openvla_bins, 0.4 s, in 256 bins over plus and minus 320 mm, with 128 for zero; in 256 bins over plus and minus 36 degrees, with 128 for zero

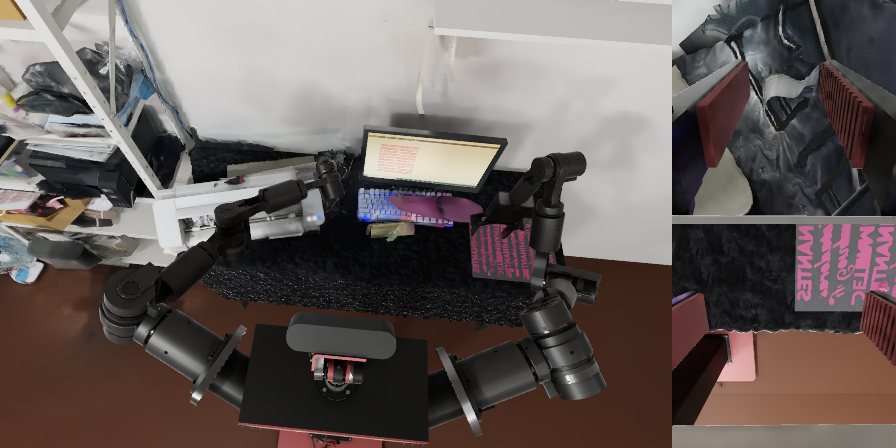R 471 33 1277, -3 45 89, 100 9 -2, 86. L 6 -212 1549, 11 -13 99, 86 51 -3, 43. Camera 1352, 2 -46 -89

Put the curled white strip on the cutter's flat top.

128 128 128 128 128 128 255 127 128 129 128 128 128 131
